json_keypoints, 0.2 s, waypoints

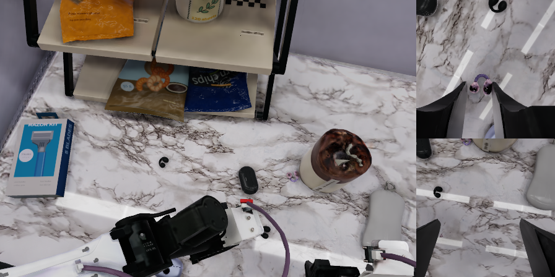R 241 -228 143, 80 16 -57, 20 -98 0, 104. L 247 1 62, 35 -52 -77, -84 -54 -2, 28. Camera 156 -5 777, 38 10 -92, 25 -97 0
{"right": {"points": [144.9, -248.3, 211.8, 228.7, -167.7, 143.0, 253.8, -289.2, 143.2]}, "left": {"points": [204.9, 63.7, 154.8, 227.2, -12.1, 61.4, 267.6, 13.7, 62.5]}}

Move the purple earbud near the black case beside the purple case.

{"right": {"points": [144.9, -248.3, 211.8, 228.6, -167.9, 142.8, 253.6, -289.3, 143.0]}, "left": {"points": [195.8, 46.0, 153.1, 202.6, -35.7, 62.9, 242.7, -21.1, 62.7]}}
